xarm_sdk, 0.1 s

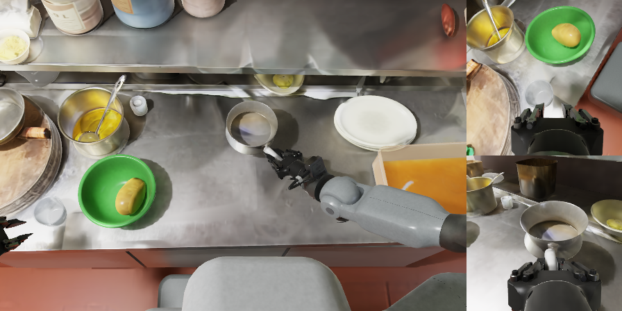R 549 -125 105, 64 51 -58, 62 -78 0, 21. L 306 520 164, 39 -26 -88, -81 -56 -19, 36. Camera 46 -5 1233, 40 -1 -92, -1 -100 1
right.set_servo_cartesian([548.9, -124.5, 105.1, -179.8, -54.7, 38.3])
right.set_gripper_position(201)
left.set_servo_cartesian([306.3, 520.2, 163.9, -167.8, -25.5, -60.5])
left.set_gripper_position(340)

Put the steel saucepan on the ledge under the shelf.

right.set_servo_cartesian([602.7, -80.0, 116.9, -180.5, -55.7, 34.8])
right.set_gripper_position(0)
left.set_servo_cartesian([306.3, 520.3, 163.9, -167.9, -25.5, -60.5])
left.set_gripper_position(347)
